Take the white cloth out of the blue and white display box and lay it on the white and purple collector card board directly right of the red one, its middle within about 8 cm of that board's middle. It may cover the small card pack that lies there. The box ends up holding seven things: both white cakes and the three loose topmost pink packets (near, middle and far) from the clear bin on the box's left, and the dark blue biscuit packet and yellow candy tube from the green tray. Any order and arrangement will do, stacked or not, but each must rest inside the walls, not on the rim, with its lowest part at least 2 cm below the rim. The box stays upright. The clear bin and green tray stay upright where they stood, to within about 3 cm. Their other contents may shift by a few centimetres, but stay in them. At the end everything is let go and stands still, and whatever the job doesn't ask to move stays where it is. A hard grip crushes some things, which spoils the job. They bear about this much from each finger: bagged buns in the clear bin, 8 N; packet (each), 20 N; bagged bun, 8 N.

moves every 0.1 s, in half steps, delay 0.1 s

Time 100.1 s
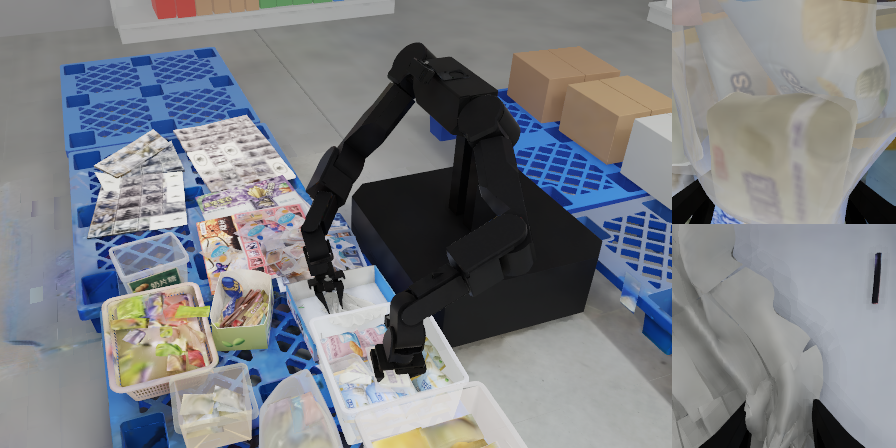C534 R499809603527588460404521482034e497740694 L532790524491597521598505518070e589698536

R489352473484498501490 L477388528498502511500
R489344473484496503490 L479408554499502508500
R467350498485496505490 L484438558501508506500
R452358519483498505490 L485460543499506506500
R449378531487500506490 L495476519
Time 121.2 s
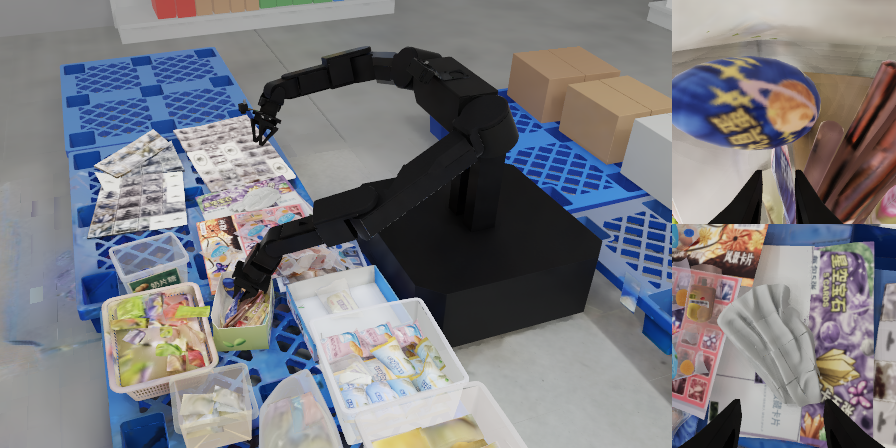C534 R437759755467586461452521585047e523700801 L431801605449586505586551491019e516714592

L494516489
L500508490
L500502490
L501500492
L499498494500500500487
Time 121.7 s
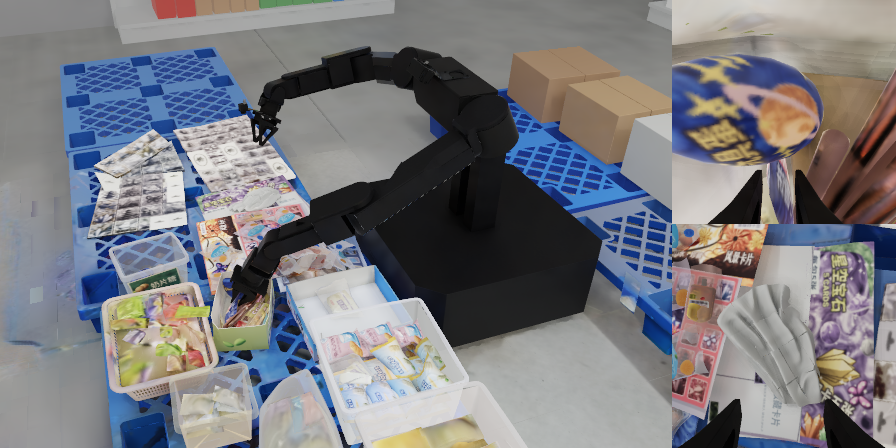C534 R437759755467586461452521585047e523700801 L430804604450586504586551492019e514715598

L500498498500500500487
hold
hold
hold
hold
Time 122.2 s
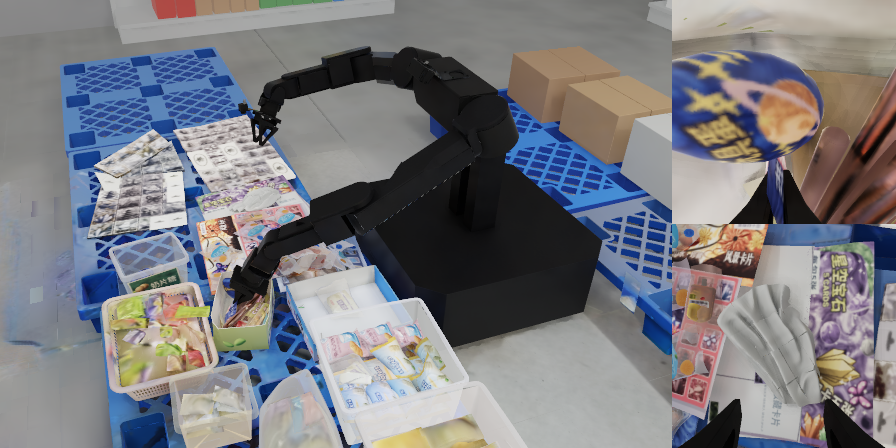C534 R437759755467586461452521585047e523700801 L430804604450586504586551492005e514715598

L498498500500500500507
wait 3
L498494498
L495490497
L496486499
L496484501
L492478503
L490474502
L489470498
L487466498
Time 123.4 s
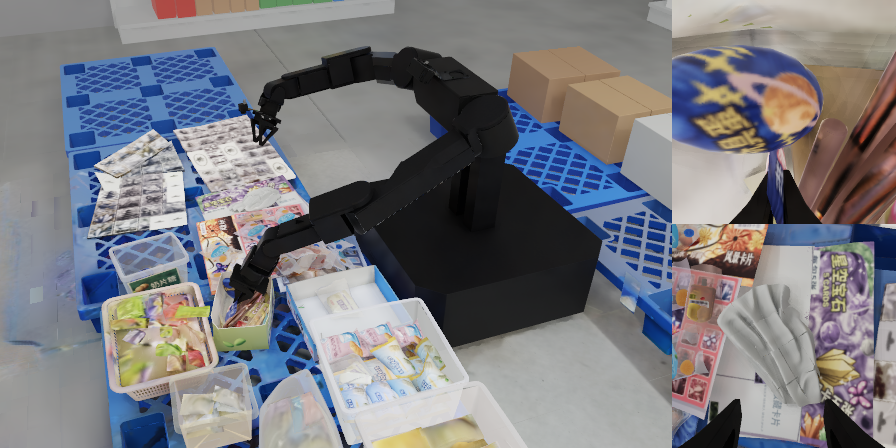C534 R437759755467586461452521585047e523700801 L431802604451587502587549491005e514713597

L486462500
L486458502
L487454504
L487448504503500506500
L485446507505502505500
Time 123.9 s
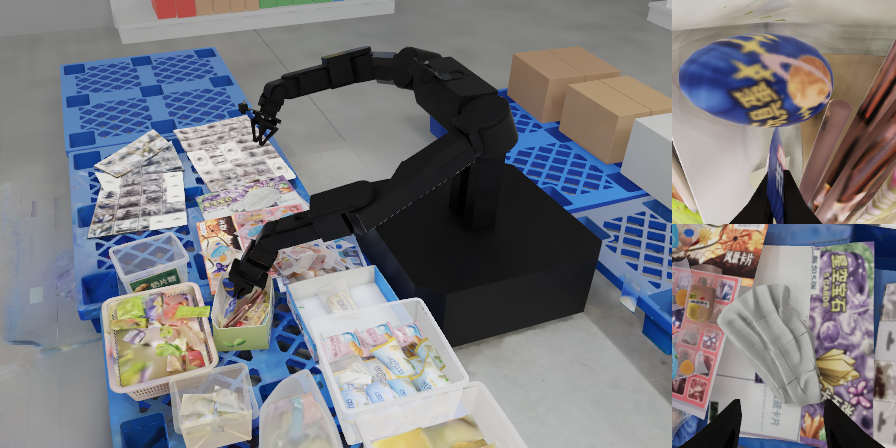C534 R437759755467586461452521585047e523700801 L431797603452588501587548491005e515711593

L485448509505502505500
L485460507
L489476508
L497490505
L498492502
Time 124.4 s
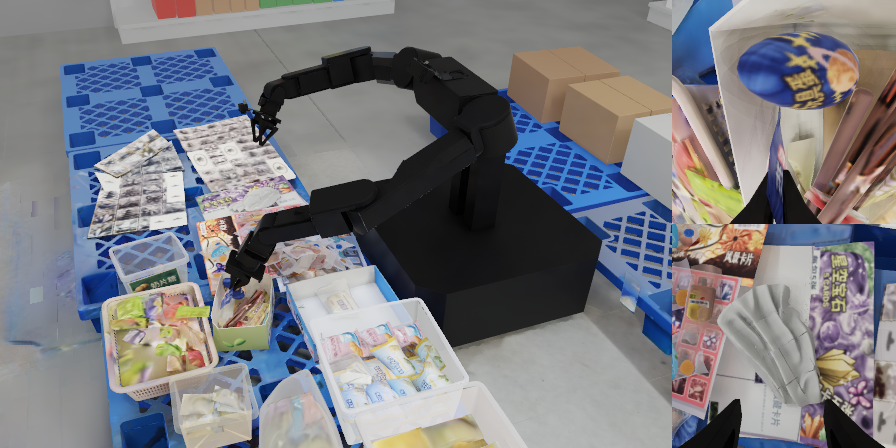C534 R437759755467586461452521585047e523700801 L429790603450587502586550491005e515708589

L498492502
L498492502
L498494500
L498494502
L498496500
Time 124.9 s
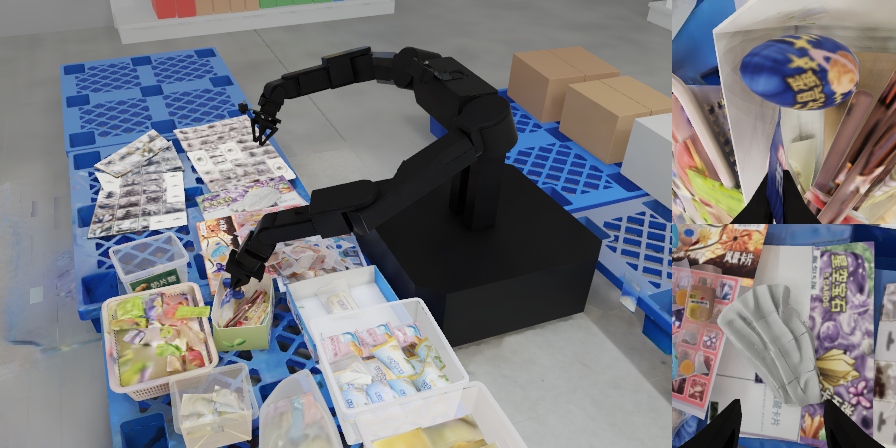C534 R437759755467586461452521585047e523700801 L429790604450587503586550492005e516708588

L498496500
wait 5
L500478500
L502454502
L502436502
L505434505
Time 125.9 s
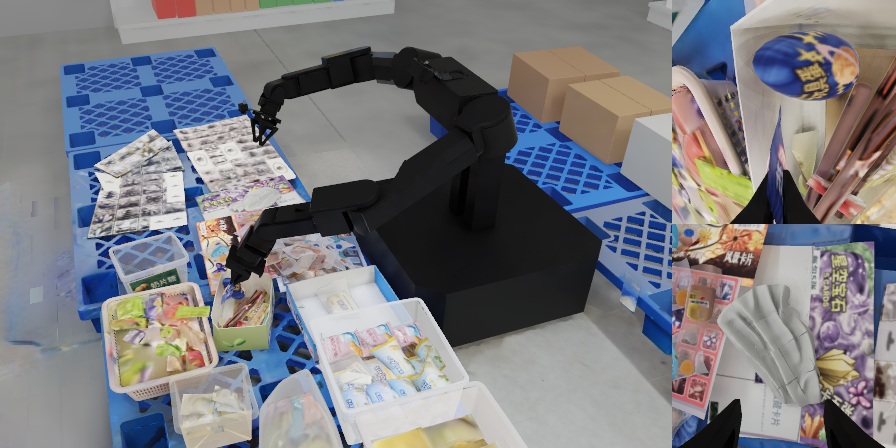C534 R437759755467586461452521585047e523700801 L429784603450587502587550493004e517706585

L523450506
L538462506500502502500
L570484492499492508500
L593504488500486514500
L632534489504486511500
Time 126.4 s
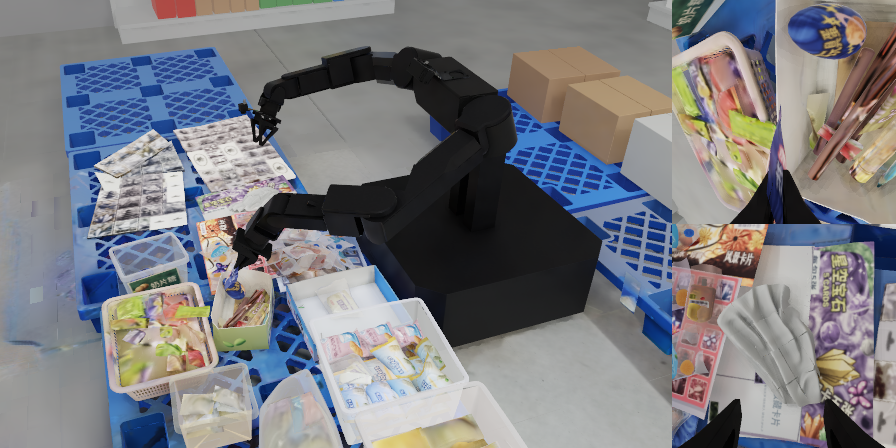C534 R437759755467586461452521585047e523700801 L436770598444582496583556498004e528704570

L649544492504486510500
L646528497502486514500
L637514492501484516500e631558449
L637514492503484516500e631552461
L643524491504482513500
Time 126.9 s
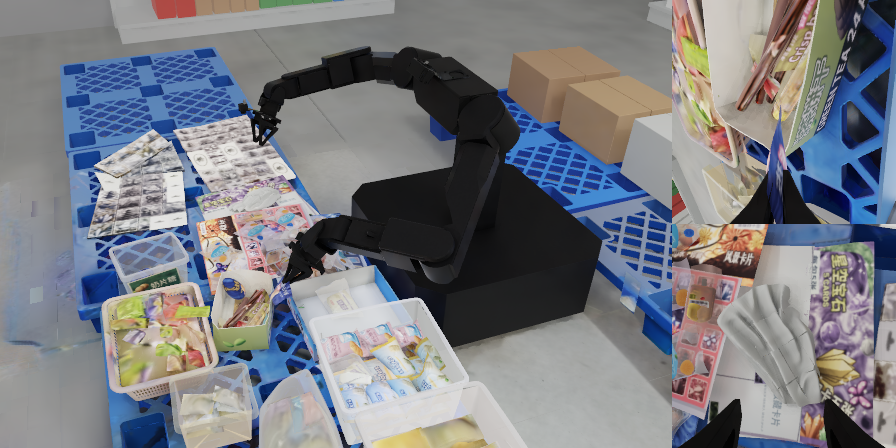C534 R437759755467586461452521585047e523700801 L469775589435574482573567513004e558719551

L634542487500484512500
L622554487500484514500
L586592501501492504500
L554618509501500494500
L523606506501500494500
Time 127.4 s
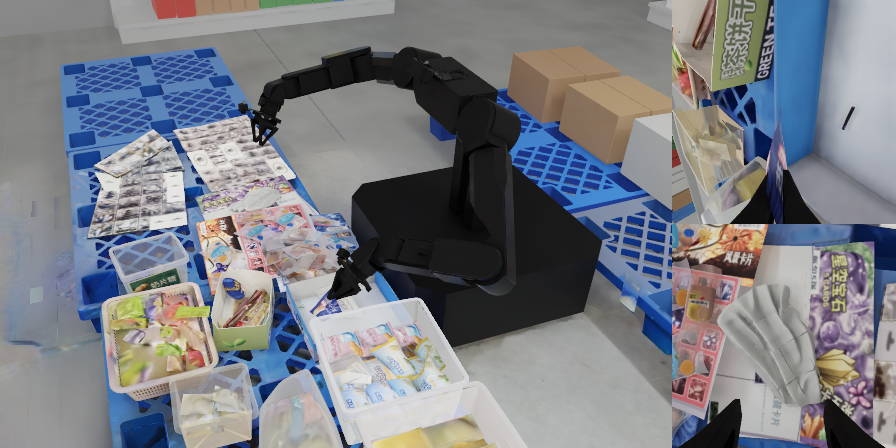C534 R437759755467586461452521585047e523700801 L495787585429565474561576522004e583727547

L514594502499498494500
L513574504
L516566507501500492500
L512540510
L509526506e506518511
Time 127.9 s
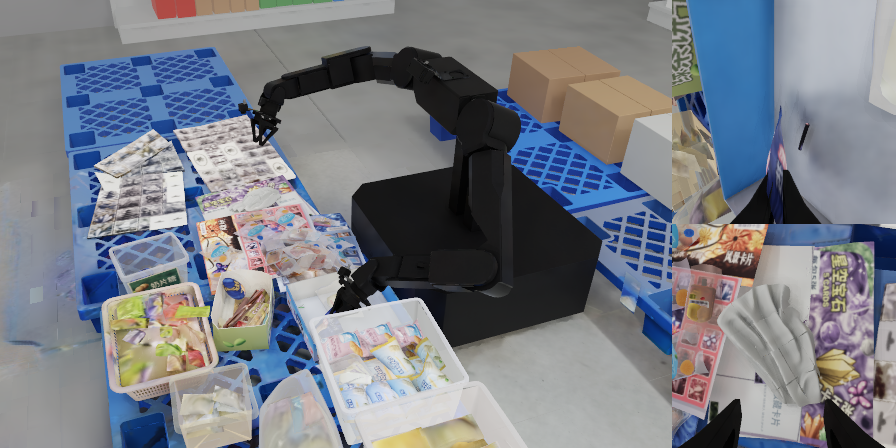C534 R437759755467586461452521585047e523700801 L496801584429566474561575523004e582733551

L510520510e508516511
L510520510
L506514509
L505514507
L507512507
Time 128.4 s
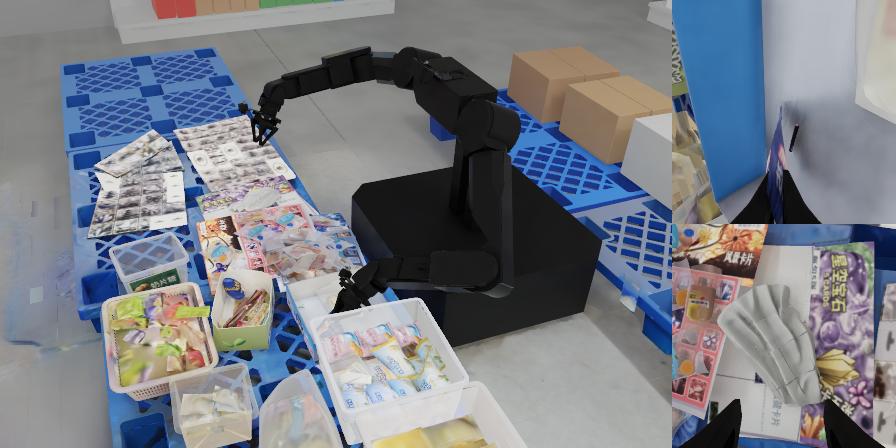C534 R437759755467586461452521585047e523700801 L497803585430566474562575523004e583734552

L507510503
L502504502
hold
hold
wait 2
L500500500500500500530
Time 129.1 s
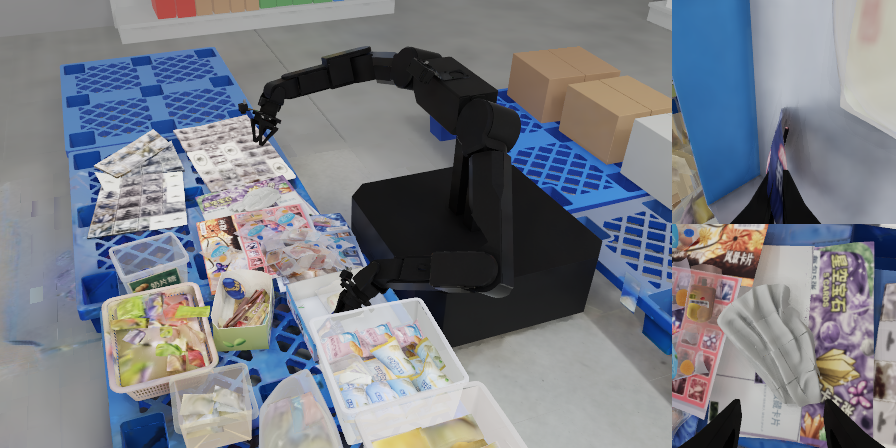C534 R437759755467586461452521585047e523700801 L497804586430567474563574523004e583735553

L500500500500500500530
L500500500500500500518
hold
hold
hold
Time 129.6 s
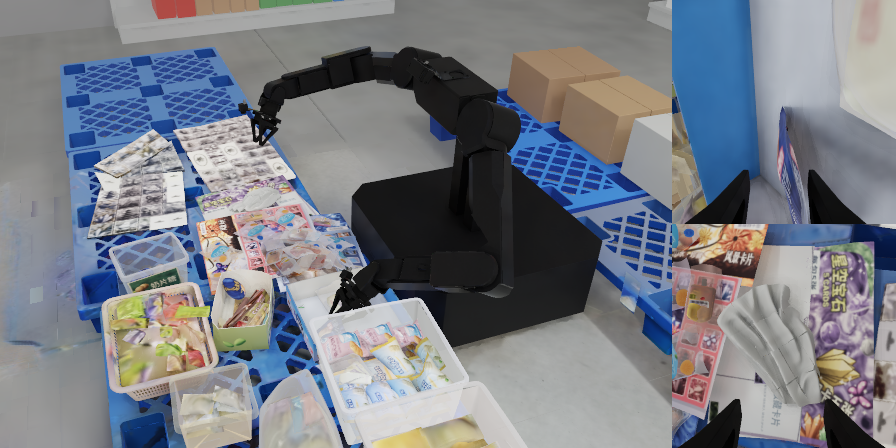C534 R437759755467586461452521585047e523700801 L497804586430567474563574523033e584735552

hold
L519482507
L539464515
L527426516
L504396501
L449388489498506498500
L403386480493512493500
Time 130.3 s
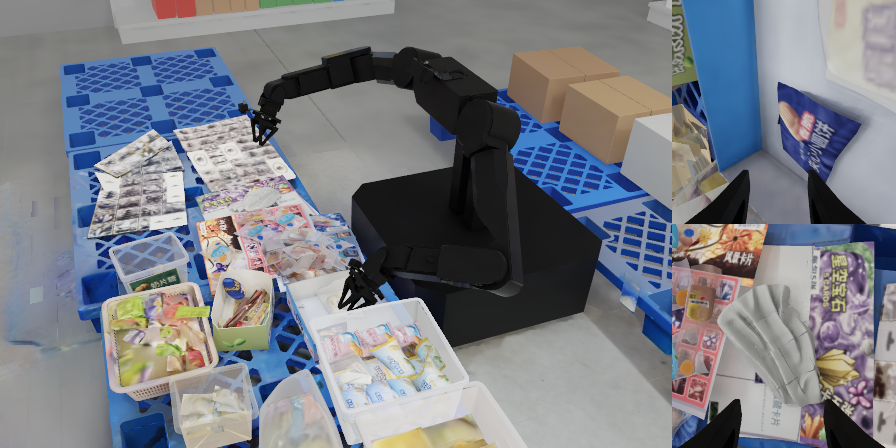C534 R437759755467586461452521585047e523700801 L503794588435571474568570523033e584730550

L369416470487516486500
L359454474488520476500
L360482466485516470500
L364486455482514469500e361456543
L368490456484512466500e358446559
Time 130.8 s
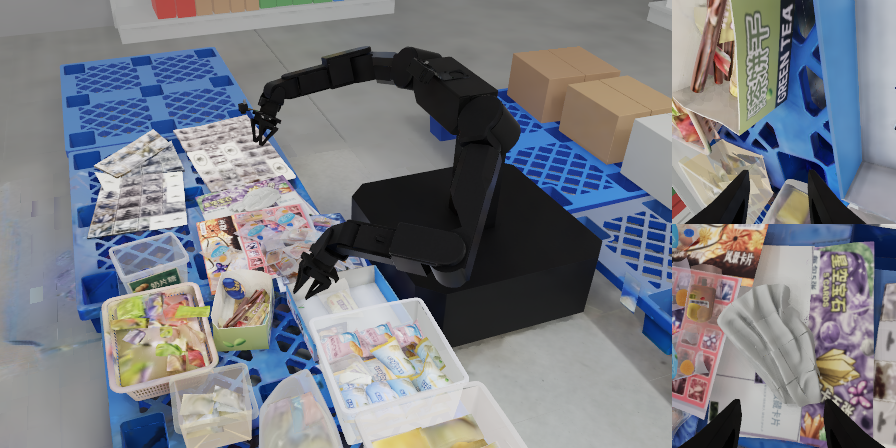C534 R437759755467586461452521585047e523700801 L473780584447582478584555501033e558718552

L364488455484510468500
L376490453482512469500
L389496448480508469500
L433526455484500480500
L464548460488494492500
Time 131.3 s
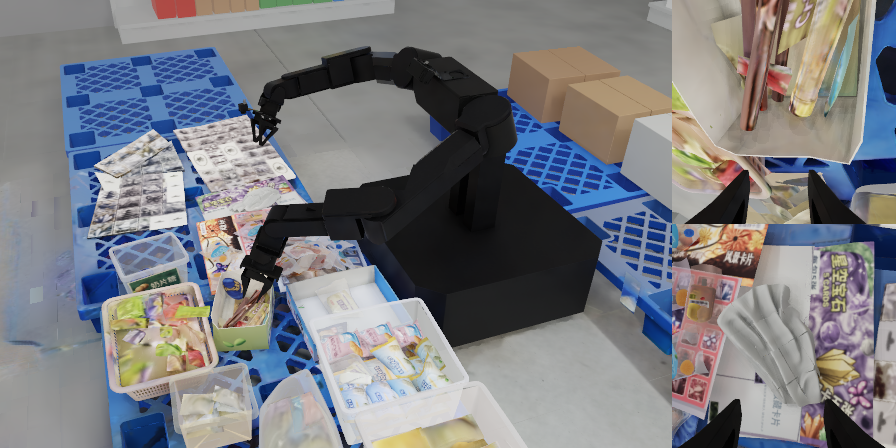C534 R437759755467586461452521585047e523700801 L445780580466591478593531481033e524703572

L497560460493494495500
L513558461493492495500
L513534479497496496500
L505508491
L496496499
